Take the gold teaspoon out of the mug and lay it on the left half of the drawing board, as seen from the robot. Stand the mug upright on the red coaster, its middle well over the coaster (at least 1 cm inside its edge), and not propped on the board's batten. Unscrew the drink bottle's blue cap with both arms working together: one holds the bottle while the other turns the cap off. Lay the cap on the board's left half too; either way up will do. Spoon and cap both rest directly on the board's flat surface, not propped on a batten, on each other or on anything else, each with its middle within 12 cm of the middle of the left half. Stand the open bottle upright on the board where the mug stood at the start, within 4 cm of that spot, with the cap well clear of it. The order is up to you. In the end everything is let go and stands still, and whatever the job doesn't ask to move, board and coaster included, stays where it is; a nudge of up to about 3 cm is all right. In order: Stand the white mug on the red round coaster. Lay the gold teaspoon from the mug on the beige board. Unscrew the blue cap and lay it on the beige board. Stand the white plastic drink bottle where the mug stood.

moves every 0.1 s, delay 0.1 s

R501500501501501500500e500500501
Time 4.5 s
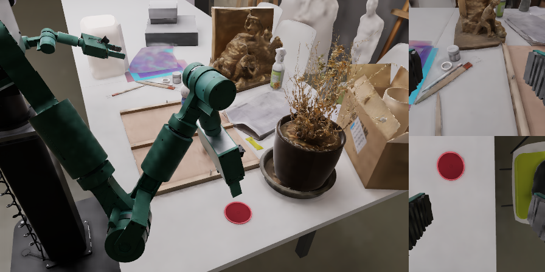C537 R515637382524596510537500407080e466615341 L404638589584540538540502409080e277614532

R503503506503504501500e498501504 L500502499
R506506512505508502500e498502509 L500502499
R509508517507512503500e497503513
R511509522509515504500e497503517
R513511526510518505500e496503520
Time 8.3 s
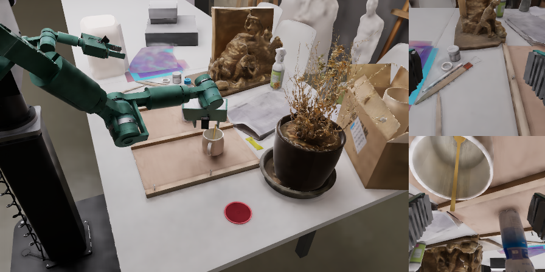C537 R501672491504587550400500506076e446600408 L404638589583540538540502409080e277614532

R500502500500500500477
R500503500500500500489
R500502500e508504492
Re507504492
hold
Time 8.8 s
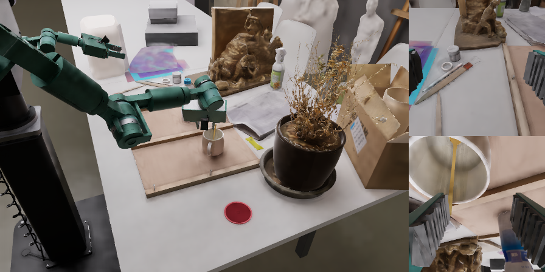C537 R501673492503587550400500507050e447600406 L404638589583540538540502409080e277614532

hold
hold
hold
hold
R500504501e501499500
R499516502e503497501
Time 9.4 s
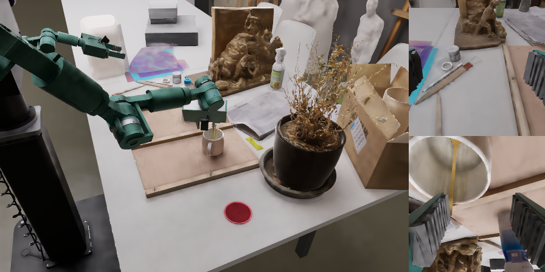C537 R501673492503587550400500506050e448600406 L404638589583540538540502409080e277614532

R498526503e505495502
R496529504e506493503
R493527503e506494502
R495516503e504496501
R498506501e501498501
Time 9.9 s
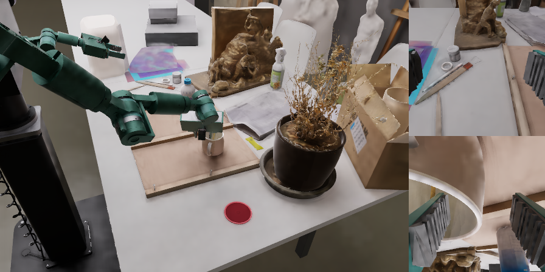C537 R498686493503587550400499506050e450598407 L404638589583540538540502409080e277614532

hold
hold
hold
hold
R500500500500500500460
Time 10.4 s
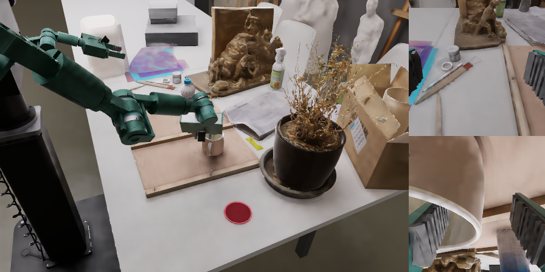C537 R498687493503587550400500507050e451597407 L404638589583540538540502409080e277614532

R500500500500500500460
R500500500500500500460
R500500500500500500471
R500500500500500500482
R500500500500500500483
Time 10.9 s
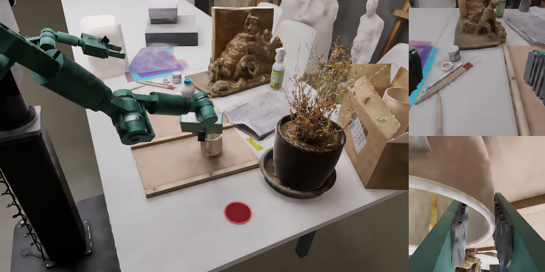C537 R498687493503587550400499507018e451597407 L404638589583540538540502409080e277614532

R500500500500500500483
R500494500
R500489500
R499489499500498500490
R499489499500497500490
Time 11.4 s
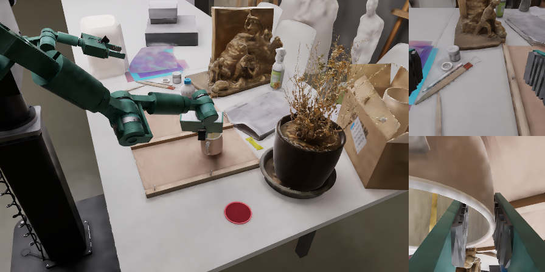C537 R498685492503587549400500506018e449598407 L404638589583540538540502409080e277614532

R500488498500495500490
R500487497500492500490e512499493
R501488496500490500490e517497492
R503489495500489500490
R501488496500489501490
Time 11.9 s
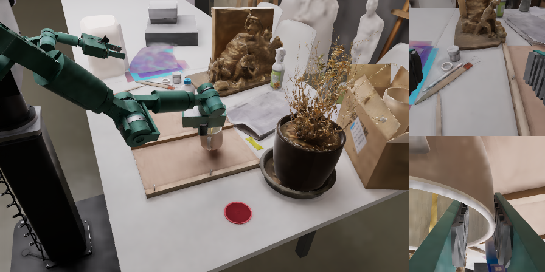C537 R498678491495587549400500491018e453598405 L404638589583540538540502409080e277614532

R501487496500489500490
R502488496500490500490
R501489496500490501490
R501487496501489500490
R502487496501489500490
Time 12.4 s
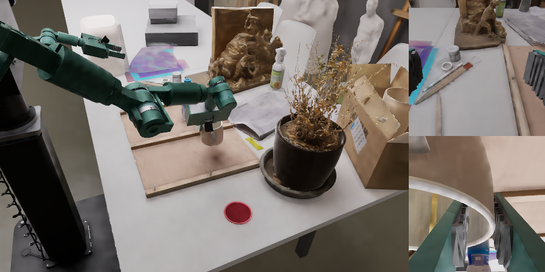C537 R498672489485587547405500470018e461591405 L404638589583540538540502409080e277614532

R501492498500494500490
R500497500
hold
hold
hold
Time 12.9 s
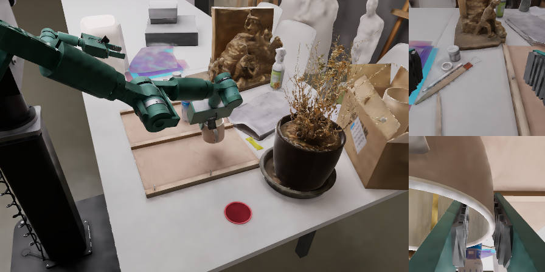C537 R499670488482587546407500463018e464588405 L404638589583540538540502409080e277614532

hold
R503500496e502501498
R510501482500498501490e504505493
R519502462500494501490e506511486
R525502443500493500490e507517479
R528502426500492500490e506523474
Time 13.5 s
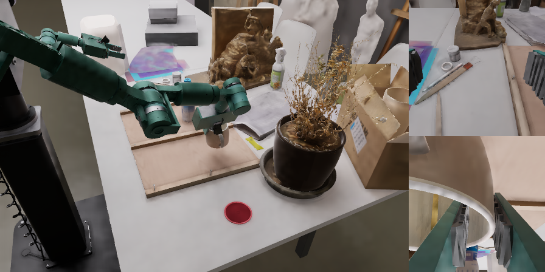C537 R504670477479587545410500457018e466591401 L404638589583540538540502409080e277614532

R526503412499492500490e508521470
R524500403499493500490e508521467
R518497401500493501490e508519467
R509494407500495501490e507516469
R504492419499496500490e503514472
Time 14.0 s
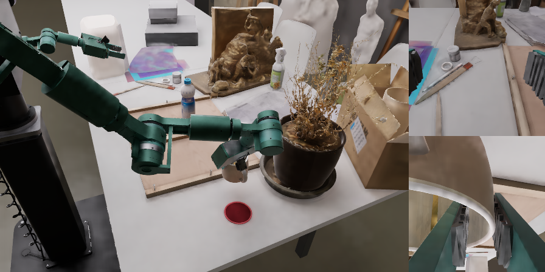C537 R517669429472587541417500444018e470601386 L404638589583540538540502409080e277614532

R500492438499497500490e503510478
R500495464e502505487
R499498487e501502495
hold
hold
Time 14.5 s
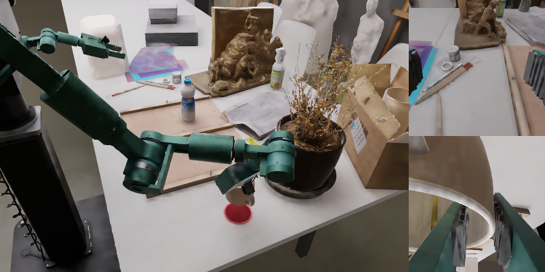C537 R517666406471587540419500442018e471606377 L404638589583540538540502409080e277614532

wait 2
R501513500e502500497
R503541500e503501491
R500559500e504502488
R497548498e503501490
R497520499e503500495
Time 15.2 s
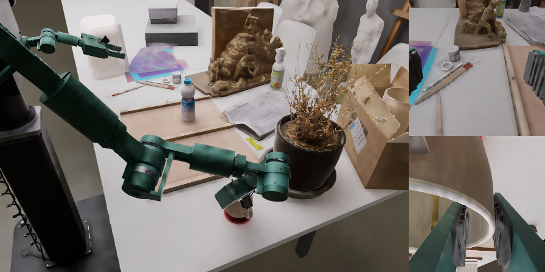C537 R517683407470587540419499441018e471607374 L404638589583540538540502409080e277614532

R501503500
hold
hold
hold
hold
R500500500500500500540
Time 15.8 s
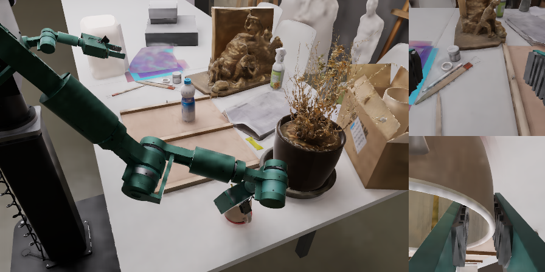C537 R517686407471587540419500441018e471607373 L404638589583540538540502409080e277614532

R500500500500499500540
R500500500500500500540
R500500500500500500540
R499495500500500501534
R500489500500500501522
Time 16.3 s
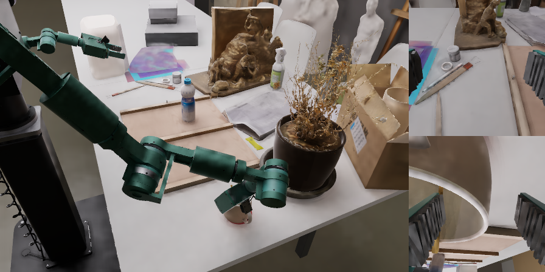C537 R517685407471587540419500441064e472607373 L404638589583540538540502409080e277614532

R500487500500500500511
R500486500
R500487500
R500487500
R499487500
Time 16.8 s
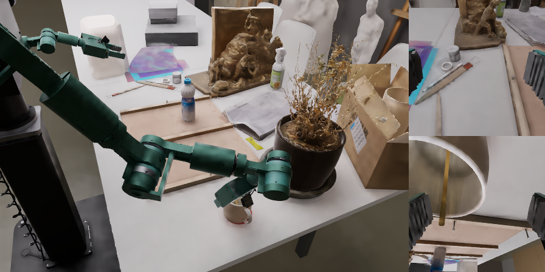C537 R518678407470587541419500441080e471607375 L404638589583540538540502409080e277614532

R500487500
R500487501
R500487500
R500493500
hold
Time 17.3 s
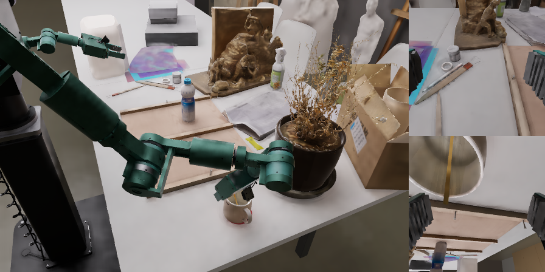C537 R518671407470586541419500441080e471606376 L404638589583540538540502409080e277614532

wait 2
R499500501e499500501
R499501502496500500500e499500502
R500502504491501499500e499499503
R500502505487501498500e498499504
R501502506484501497500e499497505
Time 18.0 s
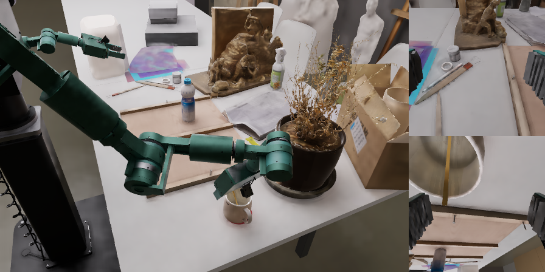C537 R517672408471590533418495442080e470606377 L404638589583540538540502409080e277614532

R503502507483502496500e499497506
R504501508482503493500e499497506
R505500508482503491500e497498505
R506499509483503489500e498498505
R507497509485503487500e497498505
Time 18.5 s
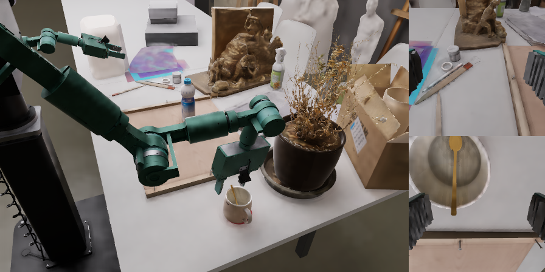C537 R519672412484599502414487451080e470605380 L404638589583540538540502409080e277614532

R507497509487503487500e497499504
R507497509490502487500e499498503
R506496508493501489500e499499502
R503497506494501492500e500498502
R502498504497501495500e500499502
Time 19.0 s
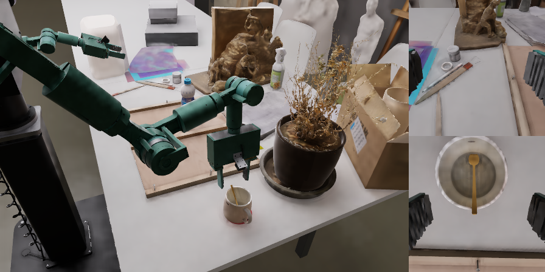C537 R522671416505598483409497458080e469604381 L404638589583540538540502409080e277614532

R501499502e500500501
hold
hold
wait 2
R499509502e498500502
R497526507500499500500e495501505
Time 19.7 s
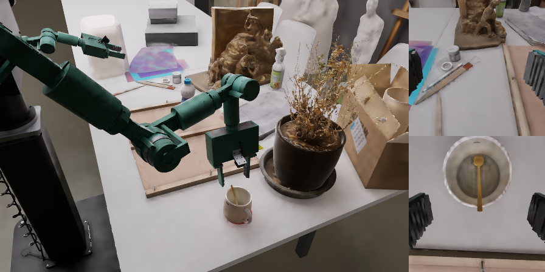C537 R523671417508598481409500458080e468604382 L404638589583540538540502409080e277614532

R495529508e494501506
R497513504e497501503
R500502501
hold
hold
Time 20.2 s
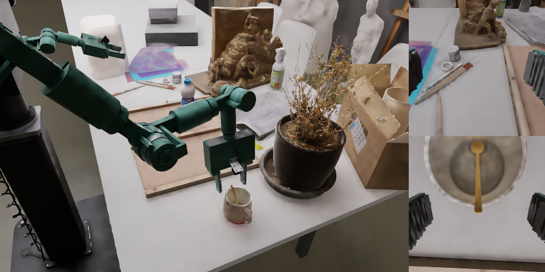C537 R521679419508598481409499457080e467604383 L404638589583540538540502409080e277614532

hold
R500500500500499500460
R500500500500499500460
R500500500500500500460
R500500500500500500460
R500500500500500500460
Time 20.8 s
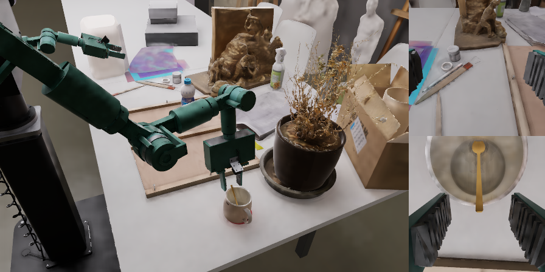C537 R521679419508598481410500457042e467604383 L404638589583540538540502409080e277614532

R500500500500500500464
R500500500500500500475
R500500500500500500486
R500500500500500500495
R500500500500500500495
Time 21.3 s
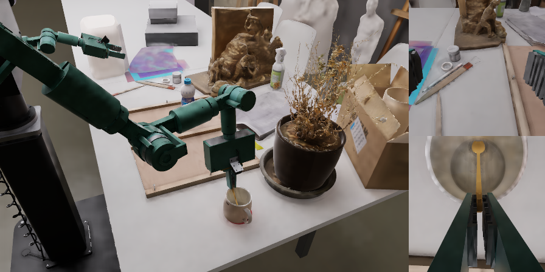C537 R521679419508598481410500457006e467604383 L404638589583540538540502409080e277614532

R500500500500500500495
R499495502
R498490504
R498488505500498500495
R498488505500497499495
R498488504500494498495
R497488504500492497495
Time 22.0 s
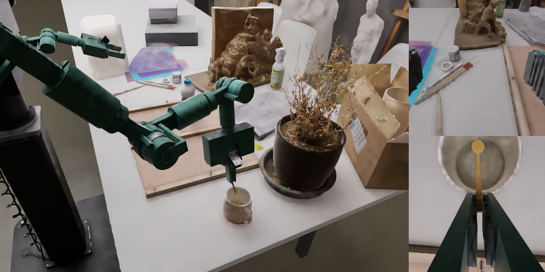C537 R521674421511598482411501454006e467604383 L404638589583540538540502409080e277614532

R497488503500492497495
R498488503500491497495
R498488504501491497495
R497489504501491497495
R498489503500490497495
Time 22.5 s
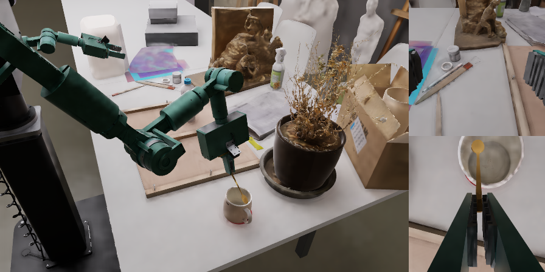C537 R520667424519597485420507440006e465607380 L404638589583540538540502409080e277614532

R498489503500491497495
R498488504500491496495
R498488504500491496495
R498488503500491497495
R498488503500491497495
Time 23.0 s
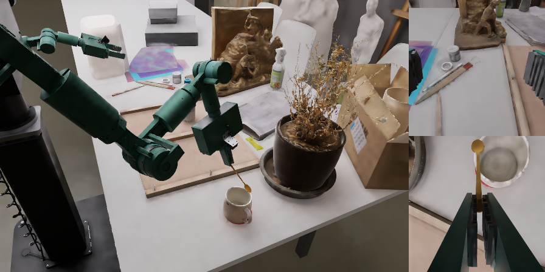C537 R519660426528595490433512427006e465609376 L404638589583540538540502409080e277614532

R498488503500491497495
R498488504500491497495
R498488504501490496495
R498489503501490497495
R499494501500495498495
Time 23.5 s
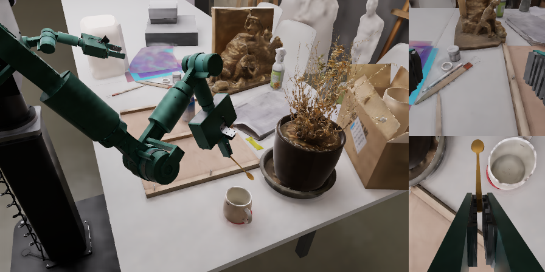C537 R517654428535594496448516416006e466610373 L404638589583540538540502409080e277614532

hold
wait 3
R499502503500499500495e499500502
R498506510500495500495e497501503
R496511520500489500495e495502505
R492516531500483499495e492503508
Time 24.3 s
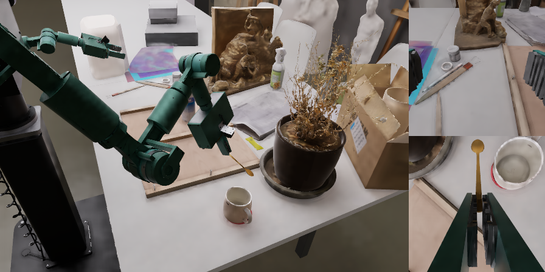C537 R517654431536593499456517412006e465611372 L404638589583540538540502409080e277614532

R488520540500478498495e489504510
R484523547500475497495e488504511
R478525552500472496495e486504512
R473525558501469495495e484504513
R467525561502468494495e482504514
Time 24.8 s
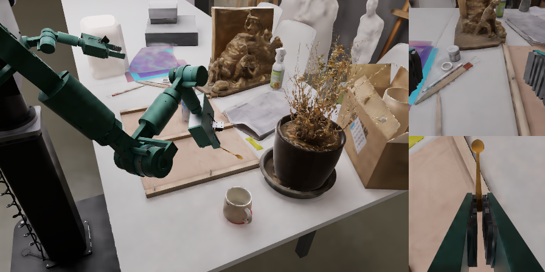C537 R509666455539591516502517401006e459612378 L404638589583540538540502409080e277614532

R460524561502467493495e481504514
R455523562503466492495e480503514
R452519560504467491495e481503514
R447516557504468490495e480502514
R447511552505470489495e481501513
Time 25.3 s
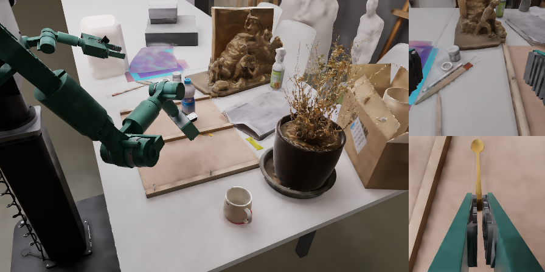C537 R486679487533584543562515423006e449614385 L404638589583540538540502409080e277614532

R447509546506472489495e483501511
R448506541506475490495e483500510
R452503534506478490495e485500510
R457500529505481491495e487499508
R466500521504486493495e489499507
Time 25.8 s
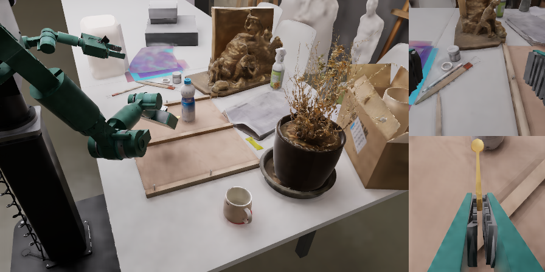C537 R459683509522573565593505463006e440615391 L404638589583540538540502409080e277614532

R476500514504490495495e492500504
R486499508502494496495e496500502
R495499503e499499502
hold
hold
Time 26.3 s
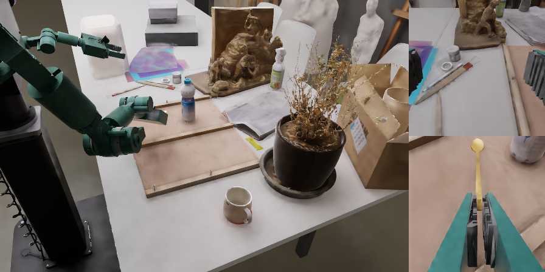C537 R449683515518569570597499476006e437614393 L404638589583540538540502409080e277614532

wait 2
R500505501e500499502
R501515502e498496507
R501525503e496493512
R500529501e495491515
R498525499e496491514
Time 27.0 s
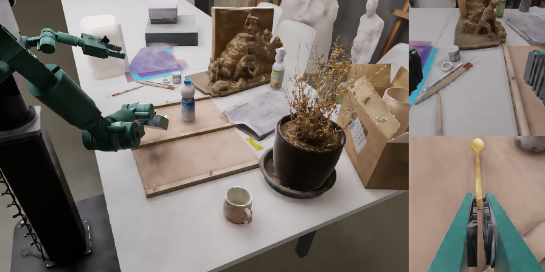C537 R450691515518569570597499476006e436612396 L404638589583540538540502409080e277614532

R498516498e498494509
R499505500e499497504
hold
hold
hold
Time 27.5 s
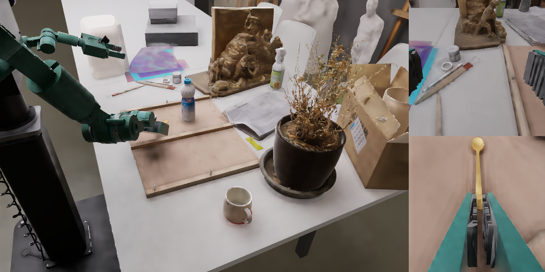C537 R450696515518568571597499476006e435610400 L404638589583540538540502409080e277614532

hold
R500500500500500500540
R500500500500500500540
R500500500500500500540
R500499500500500500540
R500495499500500500540
